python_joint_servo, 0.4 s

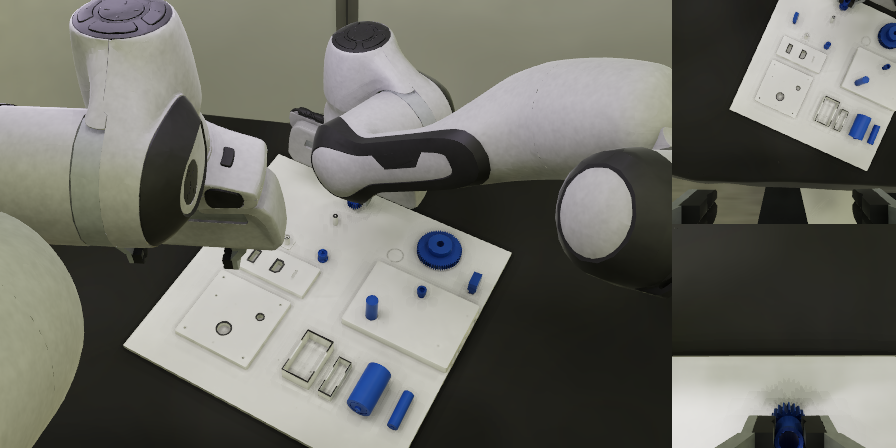R joints 6 61 31 -77 -35 128 115, 638 104 41, -1 0 -100, -41 -91 0, 15. L joints 1 -37 0 -159 -1 121 46, 329 251 302, -1 -1 -100, 1 -100 1, 78. Camera -125 64 955, 61 5 -79, 9 -100 0
right.servo_j([0.101, 1.066, 0.547, -1.338, -0.605, 2.231, 2.002])
right.gripper.move(0.015)
left.servo_j([0.014, -0.653, -0.002, -2.775, -0.017, 2.111, 0.800])
left.gripper.move(0.078)

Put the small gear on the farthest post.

right.servo_j([0.111, 1.080, 0.539, -1.323, -0.610, 2.232, 2.005])
right.gripper.move(0.000)
